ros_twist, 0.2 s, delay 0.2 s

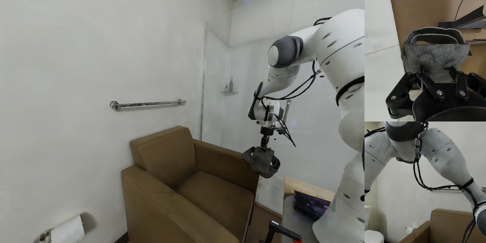R 255 -520 37, -1 2 -100, 6 100 2, 66. Camera 194 455 396, 64 -74 -21, -75 -66 2

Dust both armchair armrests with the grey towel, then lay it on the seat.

twist: {linear: {x: -0.003, y: -0.003, z: 0.000}, angular: {x: 0.00, y: 0.00, z: 0.00}}
gripper: {position: 0.029}
